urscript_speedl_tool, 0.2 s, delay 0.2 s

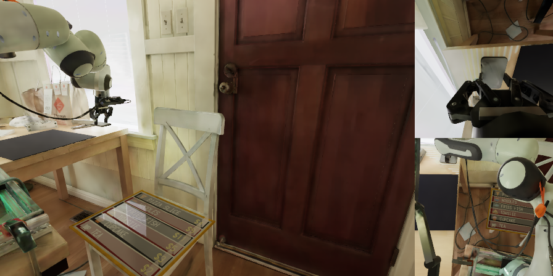R -641 268 1230, -23 97 11, -49 -1 -87, 63. Camera 325, 0 29 96, 100 1 0

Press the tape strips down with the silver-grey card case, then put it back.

speedl(in_tool([-0.009, 0.004, 0.002, 0.00, 0.00, 0.00]), a=5)
rq_move(189)
